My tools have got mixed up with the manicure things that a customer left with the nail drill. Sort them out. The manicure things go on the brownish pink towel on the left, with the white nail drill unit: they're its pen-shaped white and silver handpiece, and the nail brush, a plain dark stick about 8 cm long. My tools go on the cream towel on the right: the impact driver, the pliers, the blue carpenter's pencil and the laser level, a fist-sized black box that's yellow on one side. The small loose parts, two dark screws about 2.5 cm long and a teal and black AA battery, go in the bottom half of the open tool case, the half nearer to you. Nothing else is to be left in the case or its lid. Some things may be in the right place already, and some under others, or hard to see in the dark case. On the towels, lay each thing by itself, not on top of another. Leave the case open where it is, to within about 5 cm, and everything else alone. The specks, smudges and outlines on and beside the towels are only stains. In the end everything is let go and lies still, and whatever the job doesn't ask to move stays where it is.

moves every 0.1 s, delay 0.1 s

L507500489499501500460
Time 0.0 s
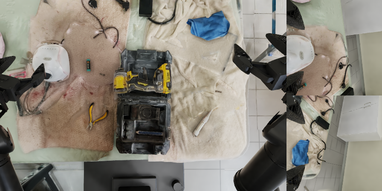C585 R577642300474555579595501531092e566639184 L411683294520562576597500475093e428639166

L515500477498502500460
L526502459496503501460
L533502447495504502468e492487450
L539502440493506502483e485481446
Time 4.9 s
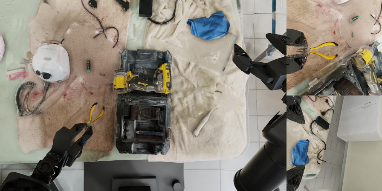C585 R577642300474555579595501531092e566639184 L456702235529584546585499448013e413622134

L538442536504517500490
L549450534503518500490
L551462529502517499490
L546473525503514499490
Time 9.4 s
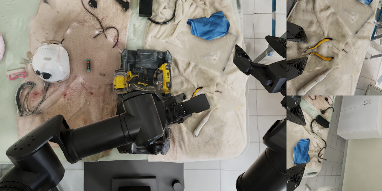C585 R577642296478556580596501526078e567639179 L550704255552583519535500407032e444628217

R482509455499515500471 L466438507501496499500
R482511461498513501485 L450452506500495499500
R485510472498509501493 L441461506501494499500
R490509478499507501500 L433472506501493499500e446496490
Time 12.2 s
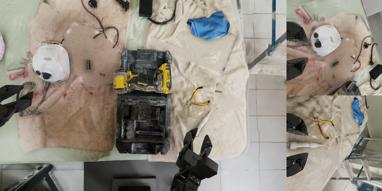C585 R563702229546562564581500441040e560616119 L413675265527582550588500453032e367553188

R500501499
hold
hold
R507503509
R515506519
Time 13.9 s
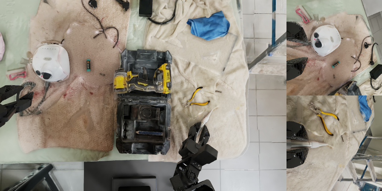C585 R569716235546562563581500441018e572625132 L413675265527583549588499452032e367553188

R499475500
R500474498
R500484499
R500494499
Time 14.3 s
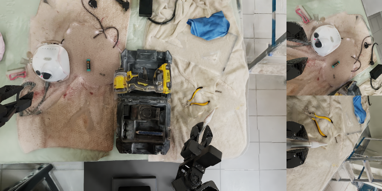C585 R568707235546562564581500441018e576622131 L413675265527583549588499452032e367553188

R501500498
hold
hold
hold
hold
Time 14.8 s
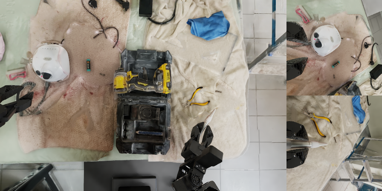C585 R568707235546562564581500441018e577622131 L413675265527583549588499452032e367553188

hold
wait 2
R498488506500497500490
R497477512500494500490
R490463525500489500490
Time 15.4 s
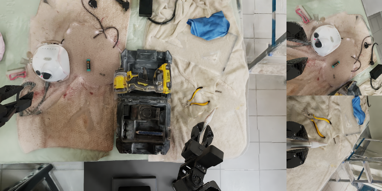C585 R568704236544562564583500443018e580621132 L413675265527583549588499452032e367553188

R483456533500486500490
R470452541502482500490
R460456541502480500490e514506521
R449465537502478501490e506511524
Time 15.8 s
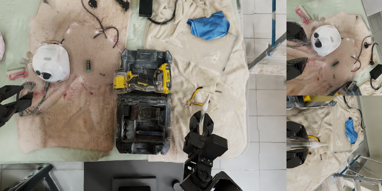C585 R558689249529563572593499464018e590620137 L413675265527583549588499452032e367553188

R444470534502477501490
R439478529502476500490
R435482527502475501490
R432489522501475501490
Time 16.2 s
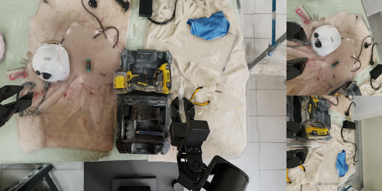C585 R534680260502563577600499497018e592625150 L413675265527583549588499452032e367553188

R433490522502476500490e484520538
R432496518501478501490e476520536
R432498517501480501490
R432503514501482500490
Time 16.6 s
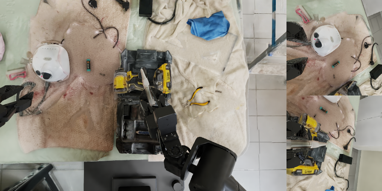C585 R507678267476563574595500531018e586632165 L413675265527583549588499452032e367553188

R431505512501484500490
R431512506500486501490
R432516503501487501490e461509525
R438527493500489500490e464507516
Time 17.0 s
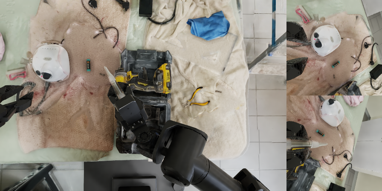C585 R483681271461562568587500549018e576637179 L413675265527583549588499452032e367553188

R442534486500491500490
R456542480500493499490
R467545475499494500490
R480544474499495499490
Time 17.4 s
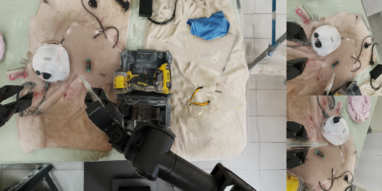C585 R459696266452561563579500561018e563639183 L413675265527583549588499452032e367553188

R489540475499496499490
R494533480
R497529485
R498521491e497500504
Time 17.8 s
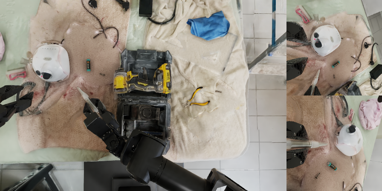C585 R455711258450562560577500564018e560640182 L413675265527583549588499452032e367553188

R498516495e499499507
R499507501
R500502501
R498499500
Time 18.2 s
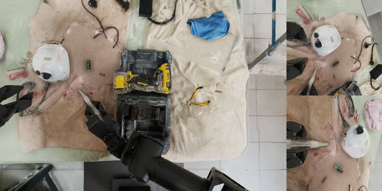C585 R455716256450562560576500564018e559640183 L413675265527583549588499452032e367553188

R498499500
R498499500
R498499501
R498499501
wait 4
R500499500500499500520
R500499500500499500520
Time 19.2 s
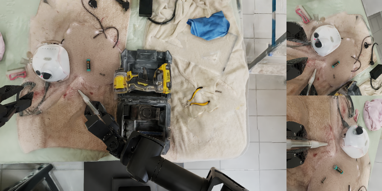C585 R454716256449562560576500565018e559640183 L413675265527583549588499452032e367553188

R501488500500500500517
R502478498500500500507
R503460501499498499500
R506452501497496497500e517496514
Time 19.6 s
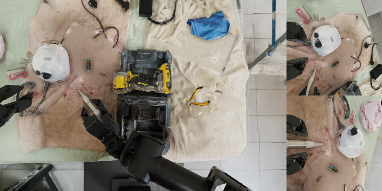C585 R454710255449563559576500565036e561639184 L413675265527583549588499452032e367553188

R517450511496493495531e522493526
R529457516494490493531
R544467523492487489523
R551474525490484486508
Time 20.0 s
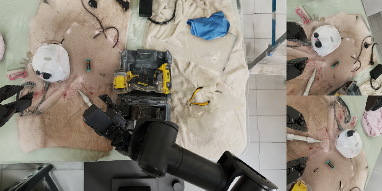C585 R463694256450574544566501575063e569635195 L413675265527583549588499452032e367553188

R555480530491482483500
R554485530492480481500
R553492528493480479500
R551495526494481478500
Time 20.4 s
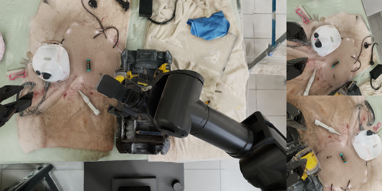C585 R484689263461591517542501591067e574622219 L413675265527583549588499452032e367553188

R550499524496483479500
R550502523498484480500
R541509518500487484500e498454527
R531513514501491488500e495468517
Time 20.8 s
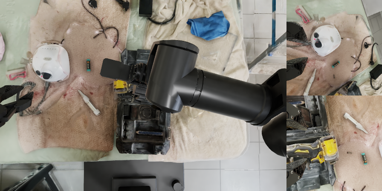C585 R502689271484599503519500598067e575600238 L413675265527583549588499452032e367553188

R517509505499496493500
R507502502
hold
hold
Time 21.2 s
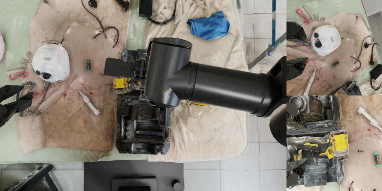C585 R507692273492600502513499599067e573593242 L413675265527583549588499452032e367553188

hold
R500510499
R499520500
R500527498
R501528497
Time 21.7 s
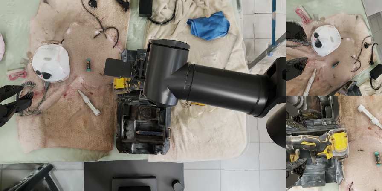C585 R507696274492600503513498599067e572595242 L413675265527583549588499452032e367553188

R502524497
R502520496
R501514497
R501510498
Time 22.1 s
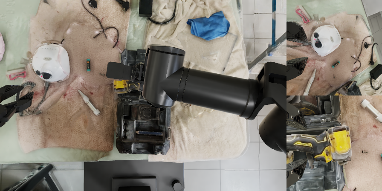C585 R507705273492600502513499599067e570598241 L413675265527583549588499452032e367553188

R500506499500499500460
R500503498500500500460
R500502499500500500460
R501501501501500500460
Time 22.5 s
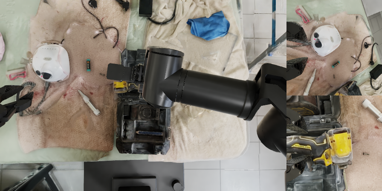C585 R507706273492600502513499599053e570599240 L413675265527583549588499452032e367553188

R501501501501500500460
R501501501501500500460
R501495500
R501489500
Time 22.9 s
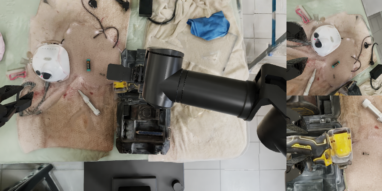C585 R507706273492600502512499599053e570599240 L413675265527583549588500452032e367553188

R500479501
R495469506
R494465509
R495466508
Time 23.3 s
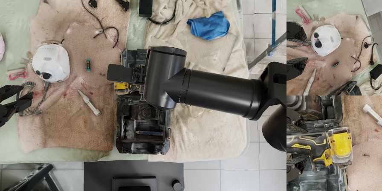C585 R508700271493600501513500599053e572597241 L413675265527583549588500452032e367553188

R497478506e502486506
R496488506e500490504
R498494506
R498495505
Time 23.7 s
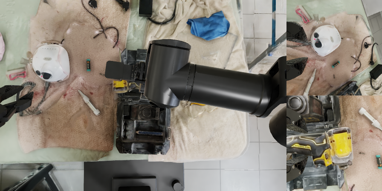C585 R508694272492600502513499599053e573593242 L413675265527583549588500452032e367553188

R498494505
R497494505
R497496503
R498497501
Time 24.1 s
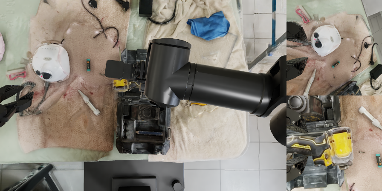C585 R508694272492600502513499599053e573593242 L413675265527583549588500452032e367553188

R499498501
hold
hold
hold
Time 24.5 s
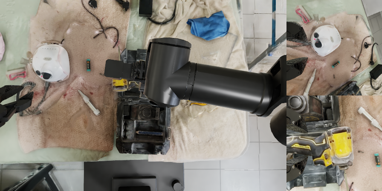C585 R507693273492600503513499599053e573593242 L413675265527583549588500452032e367553188

hold
hold
hold
hold
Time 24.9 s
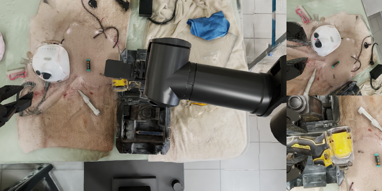C585 R507693273492600502512499599053e573593242 L413675265527583549588500452032e367553188

hold
hold
hold
hold
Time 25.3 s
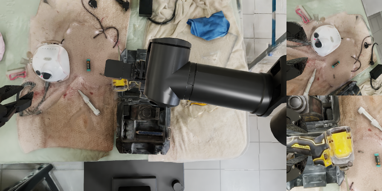C585 R507693273492600503513499599053e574592242 L413675265527583549588500452032e367553188

R509500502
R519500504
R535501507500499500490
R543501509500498500490
R553501511500497500490
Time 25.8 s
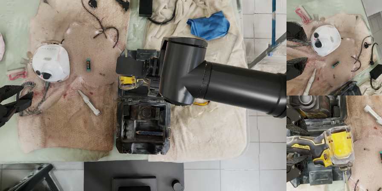C585 R516693275490599502512499599053e581589241 L413675265527583549588500452032e367553188

R557500512500497501490
R561501512500497500490
R561502512500497500490
R560504511499497501490e532495477
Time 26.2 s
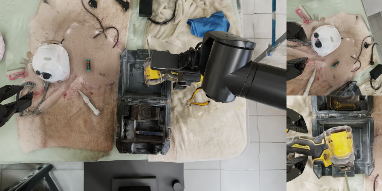C585 R538693280488599502506499600053e596583235 L413675265527583549588500452032e367553188

R561507512499498500490e528500477
R557513511500499500490
R551517507499498501490
R543523504
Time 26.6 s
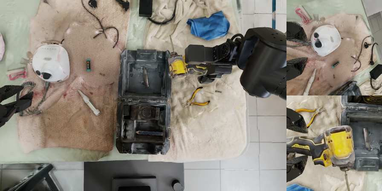C585 R558695286486599502502499600053e606581228 L413675265527583549588500452032e367553188

R539528504499500500490
R524531501
R514532498
R504528497
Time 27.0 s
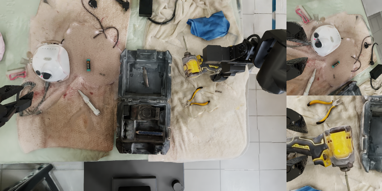C585 R573706288485599501500499600053e606586226 L413675265527583549588500452032e367553188

R501524496
R502519496e493515499
R502515495e495513498
R501509495
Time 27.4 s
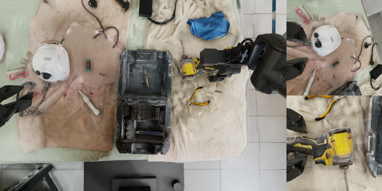C585 R574713289485599501499499600053e603591227 L413675265527583549588500452032e367553188

R500506495
R501505495
R501504495
R501504495
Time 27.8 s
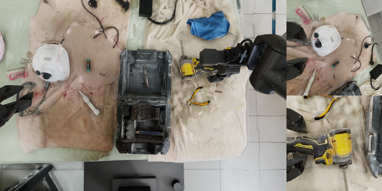C585 R574714289485599501499499600052e602592227 L413675265527583549588500452032e367553188

R501504495
R501504495
R501503496
R501503496
R501503496
R501502496
R501502497
R500502497
R500502497
R501502497
R500502497
R500502497
R501502497
R501502497
R500502497499499500520
R500502497499499500520
R500501497499499500517
R499498502501500500507
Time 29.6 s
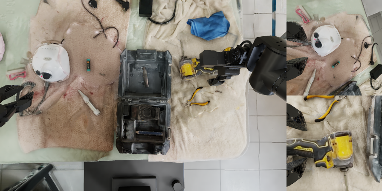C585 R574715287485599499499501600067e603592226 L413675265527583549588500452032e367553188

R499484505
R499471504
R494451501501500501500
R487439497501500502500
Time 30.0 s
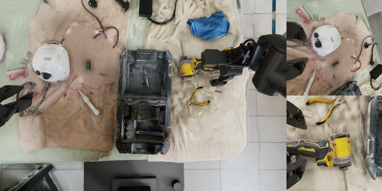C585 R574708286486599499500501600071e606588225 L413675265527583549588500452032e367553188

R468442488501500504512
R454451479502500504512e515487486
R443465470501499505510e509497490
R440475466501500506500
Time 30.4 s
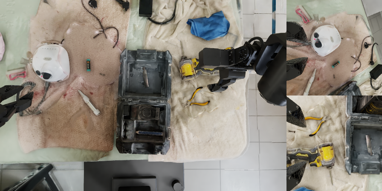C585 R561688279482598500502500600081e613580220 L413675265527583549588500452032e367553188

R439485462500500505500
R438488462500500505500
R435492462501500505500
R436495462501500504500e480531510
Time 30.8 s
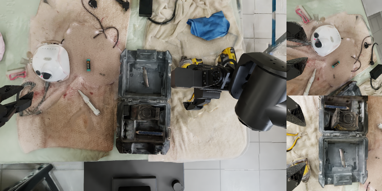C585 R537682264476597501504500600084e611584221 L413675265527583549588500452032e367553188

R438498461500499504500e475538509
R438500462499499505500
R455506472500500504500
R468511482500500503500
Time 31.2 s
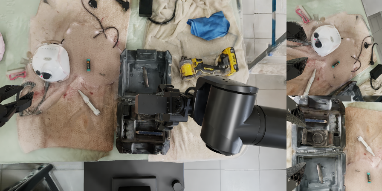C585 R514682250472596501504500600084e601596225 L413675265527583549588500452032e367553188

R486509491
R494502497
R500499502
hold
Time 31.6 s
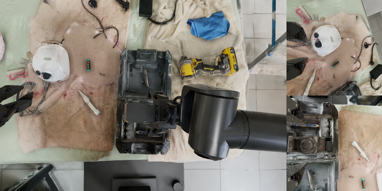C585 R509685246471596501504500600084e597602225 L413675265527583549588500452032e367553188

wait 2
R493510502
R487520502
R490531499
R496537499
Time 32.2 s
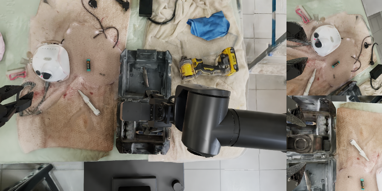C585 R505690247470595502505500600084e594604225 L413675265527583549588500452032e367553188

R502534498
R502528496
R501519498
R501513498
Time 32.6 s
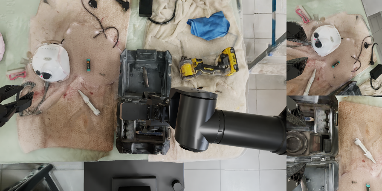C585 R505702247470596502505500600084e592607224 L413675265527583549588500452032e367553188

R500506499500500500460
R500503499500500500460
R499501500500500500460
R499501501500500500460
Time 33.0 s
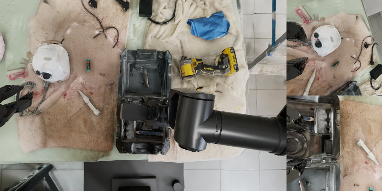C585 R505705247471596501505500600058e592608224 L413675265527583549588500452032e367553188

R499501501500500500460
R500501500500500500460
R500495500500500500460
R500489500
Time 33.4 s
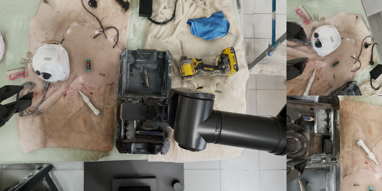C585 R505705246471596501505500600057e592608224 L413675265527583549588500452032e367553188

R498478501
R497470504
R496468505
R497470505
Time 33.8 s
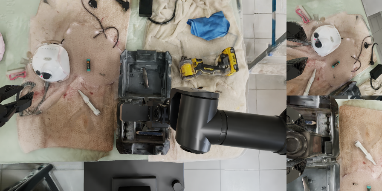C585 R506697245472596500505502600057e593607225 L413675265527583549588500452032e367553188

R497482505
R497492506
R499497504
R499497504
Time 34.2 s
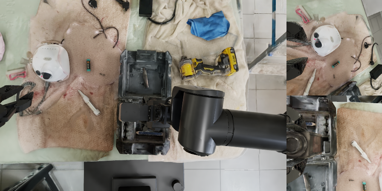C585 R505692246471596500505501600057e593605225 L413675265527583549588500452032e367553188

R499497504
R499497504
R499498502
R499498501
hold
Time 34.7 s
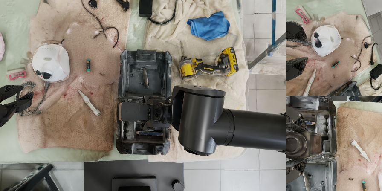C585 R505691246471596501505501600057e594605225 L413675265527583549588500452032e367553188

hold
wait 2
R508494499
R517488498
R534490496
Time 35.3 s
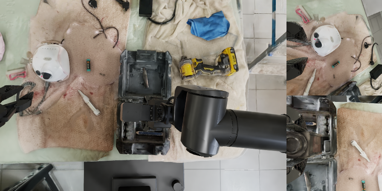C585 R507690246471596501505500600057e596603224 L413675265527583549588500452032e367553188

R545494494
R559500491
R563501490
R567502489
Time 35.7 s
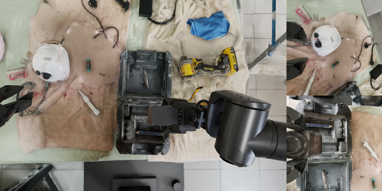C585 R526687244470595501504500600057e612593215 L413675265527583549588500452032e367553188

R566502488
R566502488
R566502488
R565506489
